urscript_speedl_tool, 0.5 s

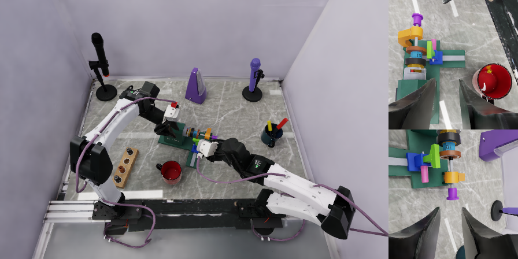R 116 792 396, -51 53 67, 23 -67 71, 32. L -49 754 433, 83 51 -22, -26 -1 -97, 35. Camera 978, 3 86 51, 100 -3 0

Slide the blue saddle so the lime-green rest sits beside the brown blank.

speedl(in_tool([-0.002, 0.000, 0.000, 0.00, 0.00, 0.00]), a=5) # right
rq_move(164) # right
speedl(in_tool([-0.001, 0.000, 0.000, 0.00, 0.00, 0.00]), a=5) # left
rq_move(153) # left
